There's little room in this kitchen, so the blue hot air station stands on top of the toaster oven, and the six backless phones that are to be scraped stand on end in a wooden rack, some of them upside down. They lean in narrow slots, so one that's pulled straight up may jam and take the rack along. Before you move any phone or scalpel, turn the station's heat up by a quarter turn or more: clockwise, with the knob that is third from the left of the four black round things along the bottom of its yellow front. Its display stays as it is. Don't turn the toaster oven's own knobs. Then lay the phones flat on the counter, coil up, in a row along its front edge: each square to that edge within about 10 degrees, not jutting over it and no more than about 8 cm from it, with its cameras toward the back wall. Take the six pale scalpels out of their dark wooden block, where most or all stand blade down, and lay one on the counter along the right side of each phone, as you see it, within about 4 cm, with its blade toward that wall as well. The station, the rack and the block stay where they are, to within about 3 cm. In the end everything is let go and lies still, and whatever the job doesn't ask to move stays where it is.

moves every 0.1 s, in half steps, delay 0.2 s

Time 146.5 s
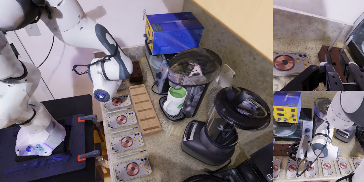C549 R481660440516530594595469494017e429534349

R538524562549512538500
R529522542530508524500
R519514524517506514500
R513506510509504507500
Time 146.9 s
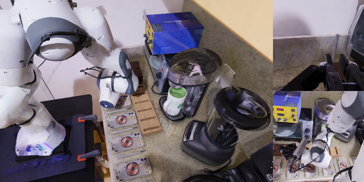C549 R484662451518505598598494482017e450547346

R508498503506502504500
R506496499
R504496498
hold
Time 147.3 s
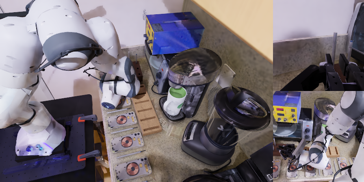C549 R486664453520501598598498480017e456553345

hold
hold
R496502502
R494502502
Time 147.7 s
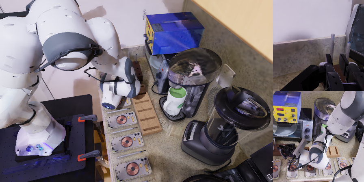C549 R487663453521500598598499479017e456553345

R496502502
hold
hold
hold
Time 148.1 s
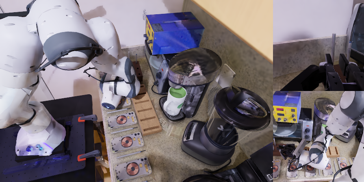C549 R486663453520500598598500480017e456553346

hold
R509500520500500500514
R516498541500500500514
R522500556500500500511
R522502562
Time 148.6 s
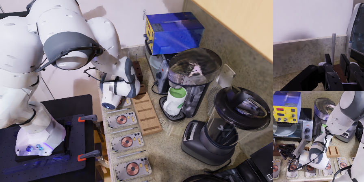C549 R487663454520500598598499480024e456553346

R520506557
R516510547
R515510535
R511510526
